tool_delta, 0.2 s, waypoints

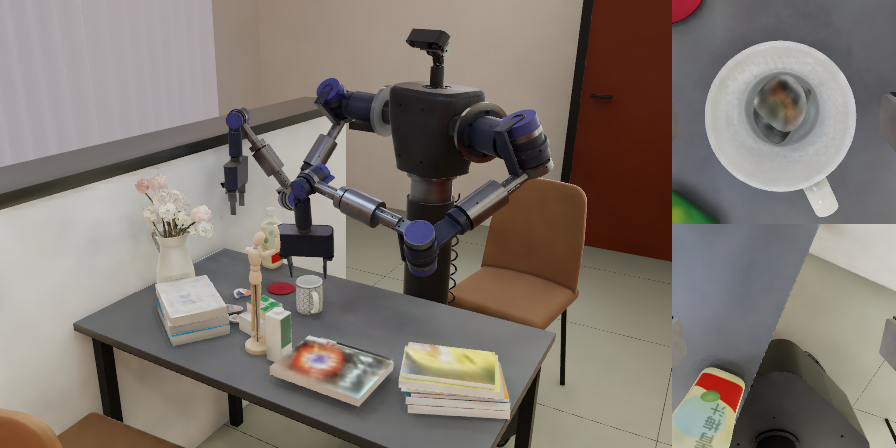R -349 710 2124, -2 100 1, 15 -1 99, 90. L -80 773 1692, 4 94 34, 99 0 -11, 90. Camera 891, 0 34 94, 100 0 0

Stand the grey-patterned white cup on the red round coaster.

R500500500 L498500506500500500501
